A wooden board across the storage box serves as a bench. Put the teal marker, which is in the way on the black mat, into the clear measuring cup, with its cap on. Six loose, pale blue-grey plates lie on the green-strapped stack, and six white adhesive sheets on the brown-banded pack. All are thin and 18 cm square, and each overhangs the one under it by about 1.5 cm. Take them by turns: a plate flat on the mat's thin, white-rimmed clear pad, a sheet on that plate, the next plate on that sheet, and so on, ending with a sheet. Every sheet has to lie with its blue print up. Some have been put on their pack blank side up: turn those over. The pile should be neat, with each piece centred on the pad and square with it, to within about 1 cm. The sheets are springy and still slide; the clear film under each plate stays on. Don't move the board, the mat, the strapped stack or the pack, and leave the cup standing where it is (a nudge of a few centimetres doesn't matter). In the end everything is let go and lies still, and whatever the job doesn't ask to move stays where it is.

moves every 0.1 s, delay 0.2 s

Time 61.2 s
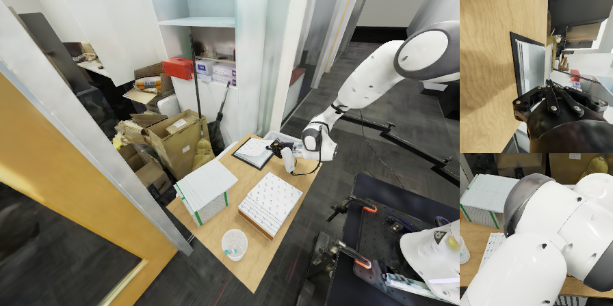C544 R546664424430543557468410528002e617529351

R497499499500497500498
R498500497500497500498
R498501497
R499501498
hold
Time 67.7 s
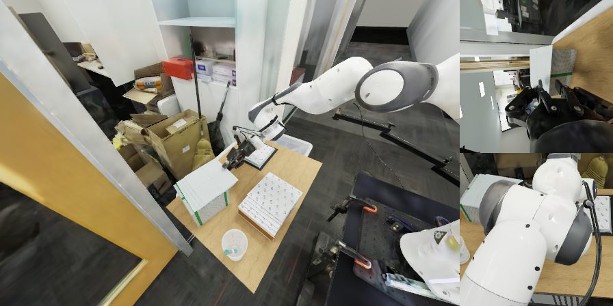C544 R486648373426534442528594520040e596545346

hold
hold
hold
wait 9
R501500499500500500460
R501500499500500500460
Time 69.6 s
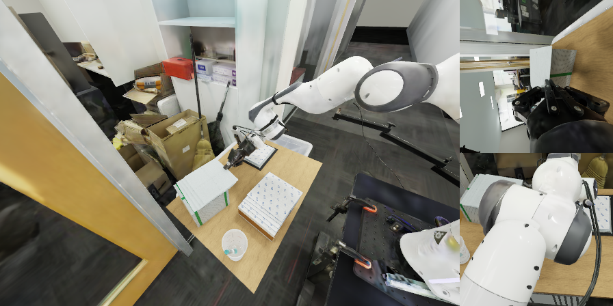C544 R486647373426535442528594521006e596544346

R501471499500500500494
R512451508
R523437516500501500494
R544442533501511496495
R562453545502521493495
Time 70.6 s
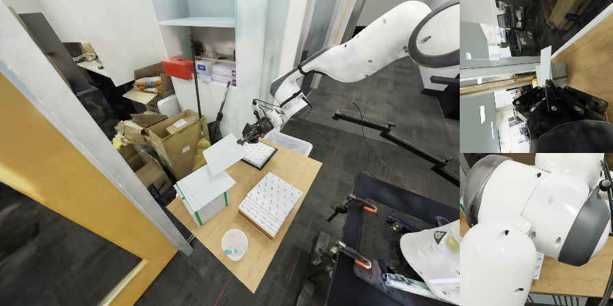C544 R508625397412541475541591507003e610516342

R557509530503540494496
R555514531503540496496
R553519533503540498496
R551534533504538500496e517511514
R548546535504537501496e514525524
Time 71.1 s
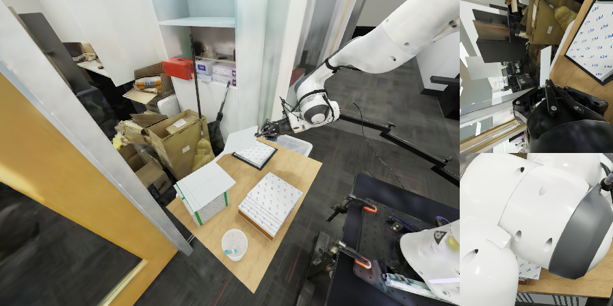C544 R530629412415545528542589483003e616507337

R538561529503526501496
R525572523502516501496
R509566516502507502496
R499557513502503501496
R491537511
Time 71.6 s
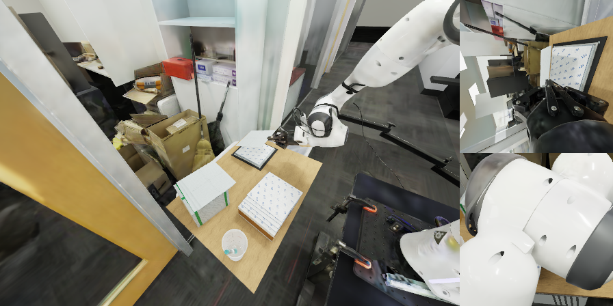C544 R547644421430544556534590472003e619512342

R488520509e504526514
R488509508e504516509
R489504507
R489503505
R489504504
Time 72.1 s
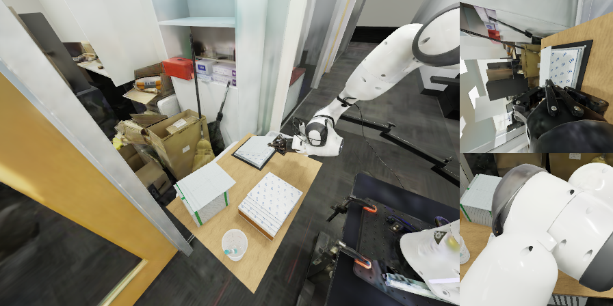C544 R548655422431543558533590472003e619521348

R491506502
R495507501
R499506501
R501504500
R501500500
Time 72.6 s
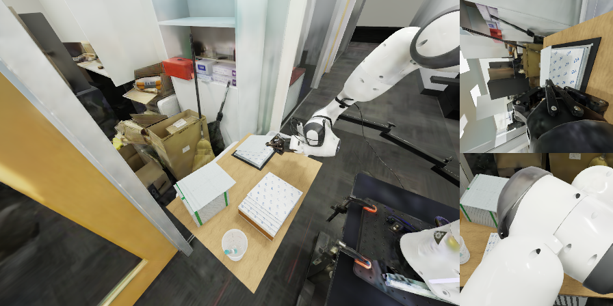C544 R545655423430542558532591474003e620523349

hold
R499498499
R499498498
R500498498
R500498498
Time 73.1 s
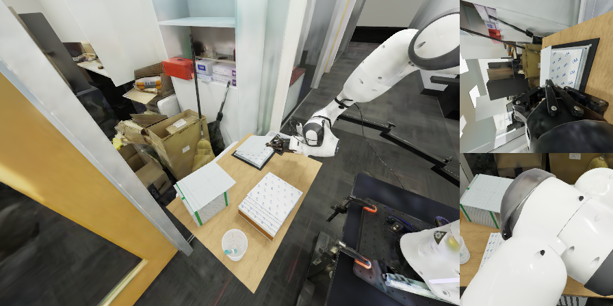C544 R545656424430542558533591473003e620524349

R500498498
R500498498
R500498498
R500503497
R501507496500501500496
R501512496
R500516496
R500515497
R500512499
R500508502
R499505503
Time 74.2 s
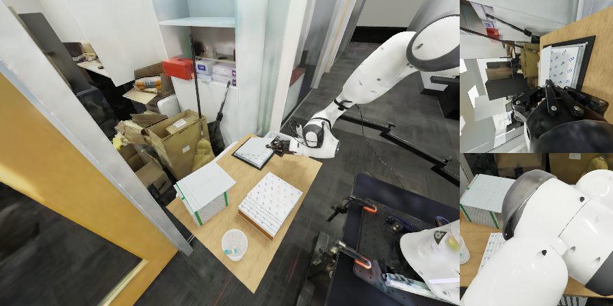C544 R546659422431543557533590472003e620525350

R499504504
R499503504
R499502503
R499501502
hold
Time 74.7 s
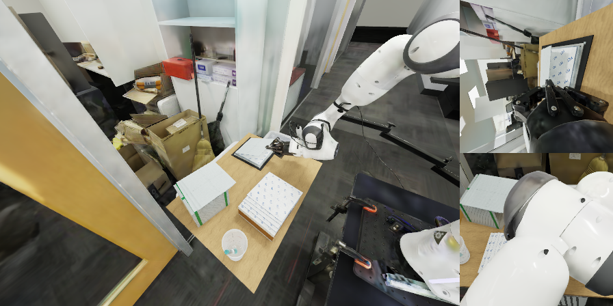C544 R546660422431543558533590472003e620526350

hold
hold
hold
hold
R501502499500500500536
R501504499500500500536
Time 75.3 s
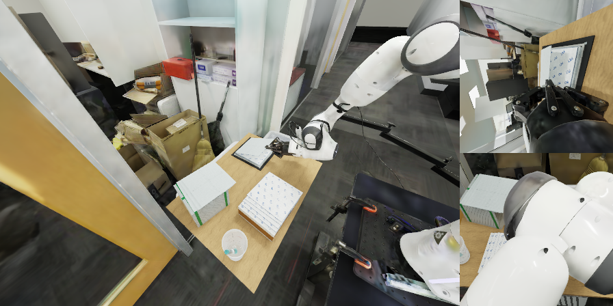C544 R545661423431542559533591473003e619527350

R502512498500500500536
R503521497500500500530
R510522491500500500521
R516521486500500500511
R519503478500498500500e519494501
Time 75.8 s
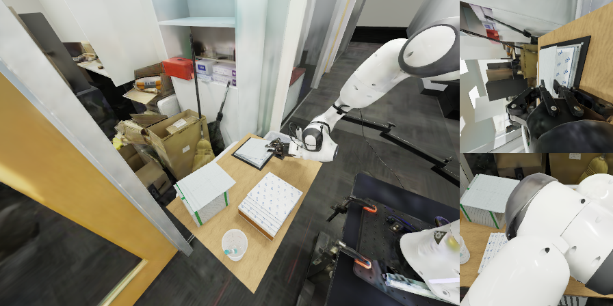C544 R546663422431542559533591473033e619528351

R519485471499496499500e524477495
R515476458498484498500
R510471446497472496500
R508474443496463496500
R507479443494460495500
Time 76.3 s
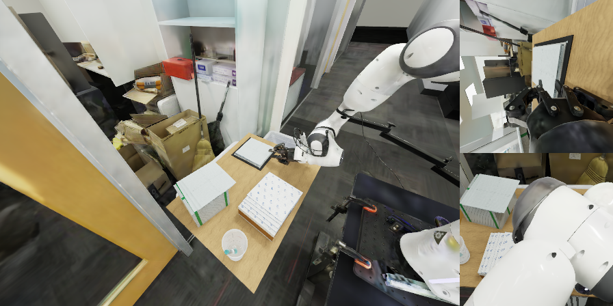C544 R551667415428544554537590476040e622528352

R507484446494459495500
R508489448495459495500
R509492449495458497500
R508492451495458500500e505500501
R508494453495458503500e503508504
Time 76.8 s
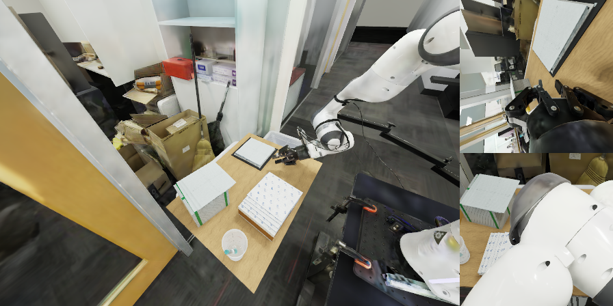C544 R552662396413548509548588496040e627522350

R507496456495458504500
R507500456495458506500
R507504456495458507500
R508508452495464507500
R509511448495469506500
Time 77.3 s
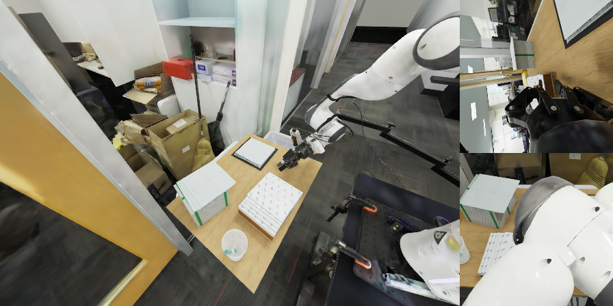C544 R554658378419542460538591518040e627525351

R509512455496479504500
R509510464498487502500
R509506479499493501500
R509501489500495500500
R510498494500496500500
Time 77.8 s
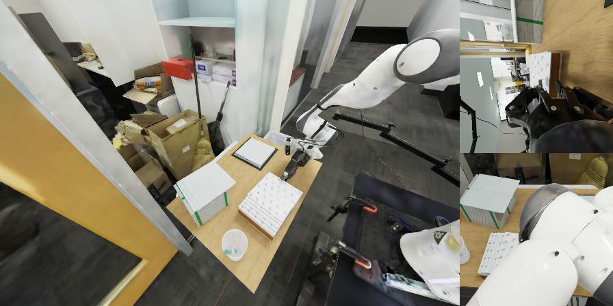C544 R554662362431534436526594523040e623532353

R510496496501496500500
R509496496501496500500
R509496496500497500500
R507496497
R505495499
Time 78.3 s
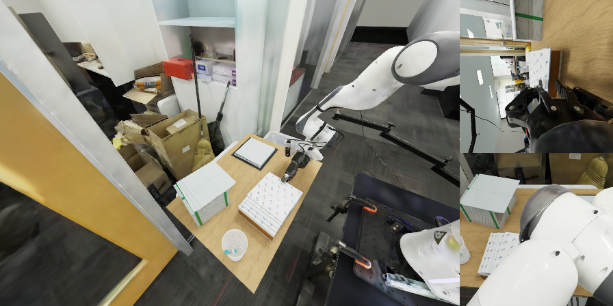C544 R555663360432534435525594523040e623533353

R503495500
R502496500
R501497500
R500498499
R499499498
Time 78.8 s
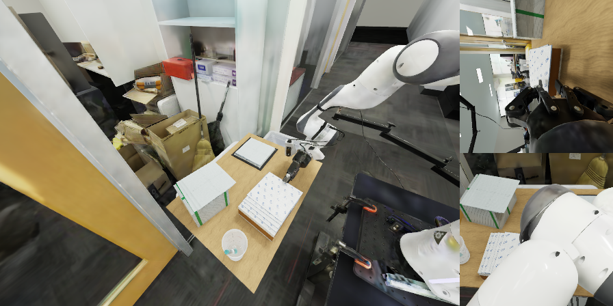C544 R556662360433534434525594524040e624532353

R499500498
hold
hold
R498500501
R498500501
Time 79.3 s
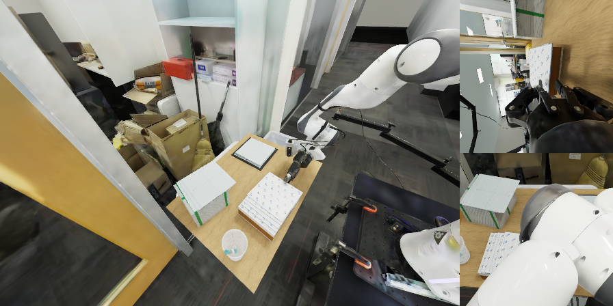C544 R556661360433534434525594523040e624532353

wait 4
R500502501501500500460
R500503501501500499460
R500503501501500499464
R500503501501500499475
R500503501501500499485
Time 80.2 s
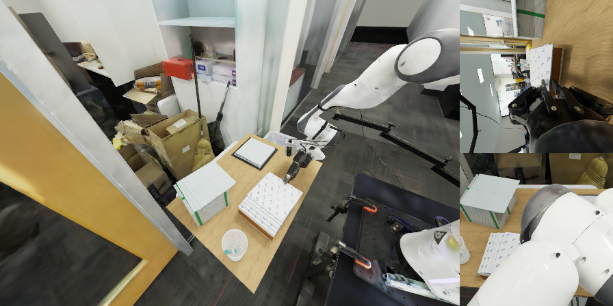C544 R556661360433534434524594523020e624532353

R500503501501500499495
R500489501
R499475501
R497447506501502499500
R496424510501504498497
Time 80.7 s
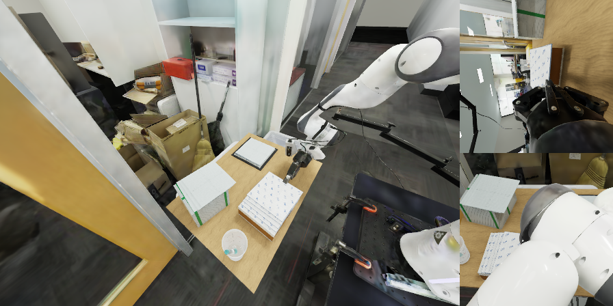C544 R556660360433534434524594524003e624528352

R493420523501516495498
R490424533501528492498
R490448540502537491498
R491471541502542490498
R492491541501544491498
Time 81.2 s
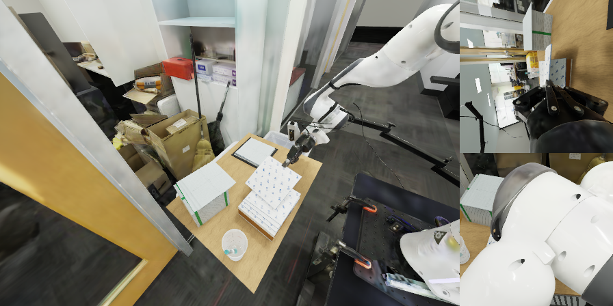C544 R552637372424541450535591522002e626512343

R491503542500544493498
R491510543499544496498
R491513546501543498498
R491515548502543501498
R491517550502543502498
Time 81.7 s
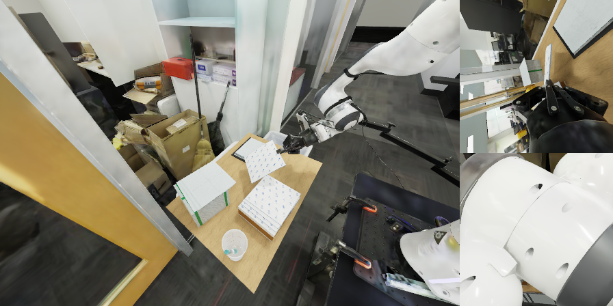C544 R549636387413549495549587501002e626502336

R489522554503542504498
R488527558503542505498
R484531567503534505498
R481534574503525504498
R482529569503515502498e489550532
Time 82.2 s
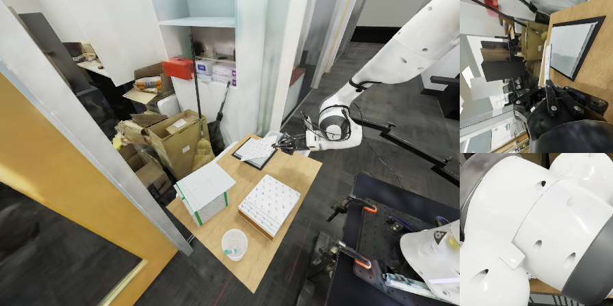C544 R547641404422546543540589477002e624505338

R486525562503509501498e493545527
R491520544502505500498
R494514530501504500498
R496510519501503499498
R496507513
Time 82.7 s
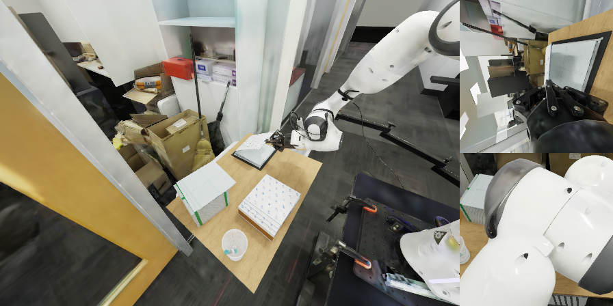C544 R543647421429543555533590473002e621517346

R496505511
R496505511
R497505509
R498505506
R499504503
